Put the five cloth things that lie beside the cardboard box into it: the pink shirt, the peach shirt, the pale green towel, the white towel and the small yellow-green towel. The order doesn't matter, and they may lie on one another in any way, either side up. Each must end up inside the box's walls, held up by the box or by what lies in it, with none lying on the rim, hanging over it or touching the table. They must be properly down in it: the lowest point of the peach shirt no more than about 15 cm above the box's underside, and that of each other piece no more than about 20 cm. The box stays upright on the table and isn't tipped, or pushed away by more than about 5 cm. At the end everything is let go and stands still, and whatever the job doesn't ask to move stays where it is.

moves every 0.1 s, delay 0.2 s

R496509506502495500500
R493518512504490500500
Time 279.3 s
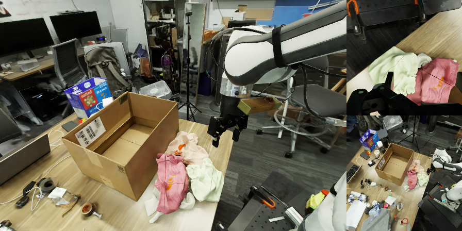C537 R540612348490596473414478454088e612507275

R487533523507482500500
R483546530509475500500
R482556533510471499500
R482562532510470499500
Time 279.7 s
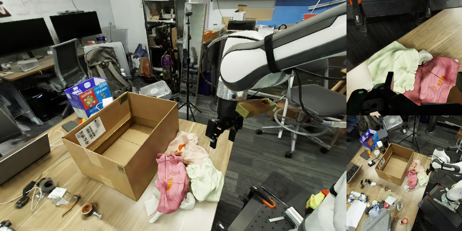C537 R536620354492598479423481439088e606505282

R484565529510469499500
R486567525511468499500
R490568520511468499500
R492568515511468499500
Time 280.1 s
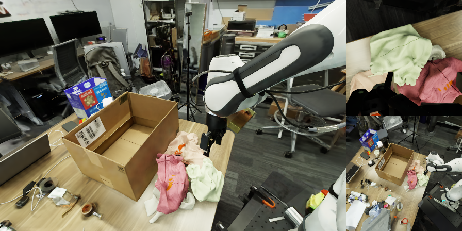C537 R532637361497599487442488420088e596504294

R495559509509472499500
R496550506508476500500
R497531504505484500500
R497516504503490501500
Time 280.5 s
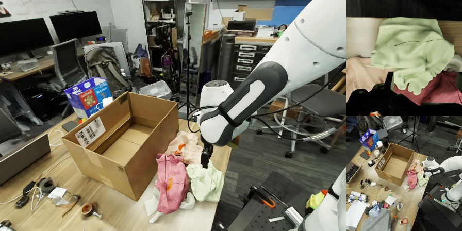C537 R531655364500600497466497406088e585506305

R497504504502494501500
R497498504502496501500
R497496503502497501500
R498497503
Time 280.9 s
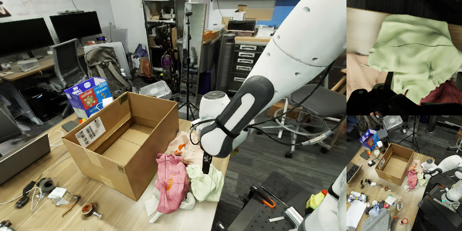C537 R531660364500600498472498404088e580507310

R498497502
R499497501
R500498500
R500498500
